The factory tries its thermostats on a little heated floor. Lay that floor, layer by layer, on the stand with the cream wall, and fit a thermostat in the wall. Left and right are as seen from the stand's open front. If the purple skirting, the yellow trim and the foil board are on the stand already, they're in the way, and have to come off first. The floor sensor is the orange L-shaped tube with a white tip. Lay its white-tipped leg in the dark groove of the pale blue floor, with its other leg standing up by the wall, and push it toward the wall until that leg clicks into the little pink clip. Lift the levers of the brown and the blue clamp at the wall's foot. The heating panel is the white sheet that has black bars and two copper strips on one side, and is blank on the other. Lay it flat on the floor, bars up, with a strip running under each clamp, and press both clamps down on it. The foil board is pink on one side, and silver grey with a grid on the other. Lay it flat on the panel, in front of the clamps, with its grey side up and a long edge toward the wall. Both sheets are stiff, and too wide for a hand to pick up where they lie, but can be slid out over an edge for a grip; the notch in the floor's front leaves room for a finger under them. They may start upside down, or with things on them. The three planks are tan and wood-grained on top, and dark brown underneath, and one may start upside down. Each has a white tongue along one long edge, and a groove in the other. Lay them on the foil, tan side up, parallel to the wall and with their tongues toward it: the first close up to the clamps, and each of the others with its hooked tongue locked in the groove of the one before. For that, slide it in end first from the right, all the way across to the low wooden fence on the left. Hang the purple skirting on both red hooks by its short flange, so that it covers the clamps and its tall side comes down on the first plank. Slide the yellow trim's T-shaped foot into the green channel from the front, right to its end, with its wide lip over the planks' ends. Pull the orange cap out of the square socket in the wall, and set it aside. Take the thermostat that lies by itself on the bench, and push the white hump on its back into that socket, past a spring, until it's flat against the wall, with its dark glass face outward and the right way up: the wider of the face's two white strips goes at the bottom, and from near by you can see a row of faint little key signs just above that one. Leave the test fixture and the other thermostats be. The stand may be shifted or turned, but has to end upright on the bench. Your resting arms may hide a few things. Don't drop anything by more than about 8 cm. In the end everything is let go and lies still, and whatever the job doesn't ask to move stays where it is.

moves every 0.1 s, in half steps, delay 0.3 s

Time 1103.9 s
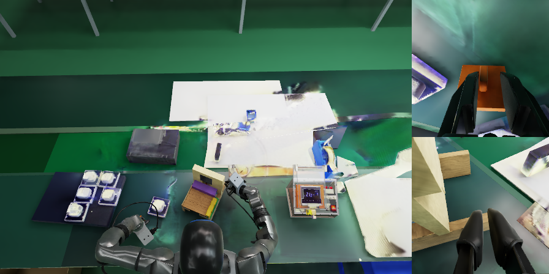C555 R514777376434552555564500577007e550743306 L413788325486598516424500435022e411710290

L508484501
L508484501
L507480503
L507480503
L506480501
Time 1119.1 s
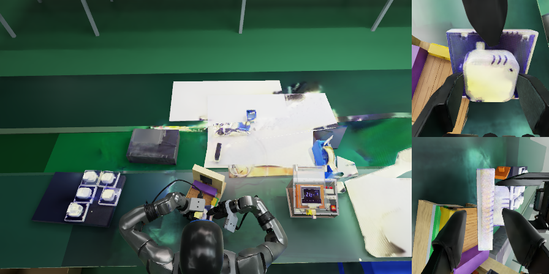C555 R494757329420559489440421509030e557740302 L486759330558581491484501401051e423720311

R498502497500498500484
R499500498500498500484
hold
hold
hold
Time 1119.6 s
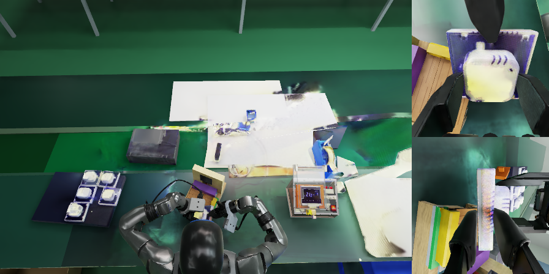C555 R493757329420559488440420510016e557740301 L485759330558581490483500401051e423720311

hold
L503500500500500500520
L503500500500500500520
L502500499500500500517
R495488503500502507490 L494508495
R495488503502502506490 L494508495
R497490502 L495506496
R498494501 L497506495
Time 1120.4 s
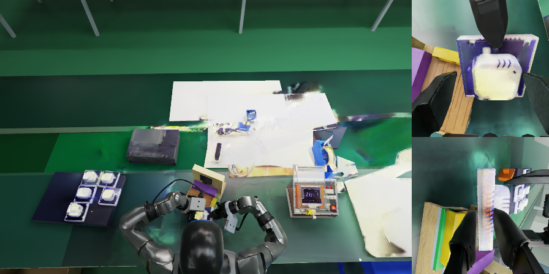C555 R494759328422561487438422509016e557740302 L486758330559580492483503402070e424719312

L484488499
L474470501
L468452503
L472446502
L486466508505490487500
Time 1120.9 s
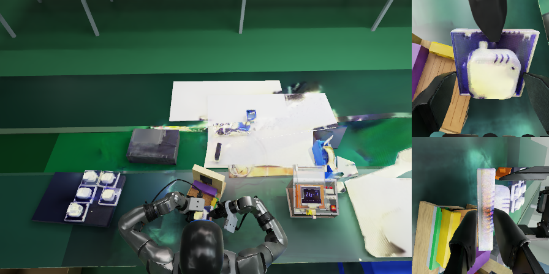C555 R493758329421560488439421509016e557740302 L484758330557581492484501401070e423719311

L498486511510480476500
L506498515513472469500
L508494519516470467500
L509492520516468467483
L509492520516468467483
